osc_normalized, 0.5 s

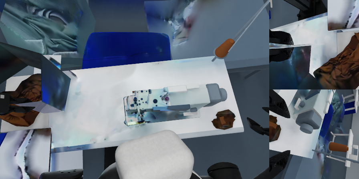R 278 -559 246, 72 38 -58, 48 -88 3, 92. L 325 502 306, 10 -43 -90, 99 6 8, 5. Camera 148 33 1091, 30 -1 -95, -3 -100 0

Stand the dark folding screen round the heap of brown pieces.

[0.000, 0.000, 0.000, 0.000, 0.000, 0.000, -1.00, -0.004, -0.002, -0.167, 0.000, 0.001, 0.000, 1.00]
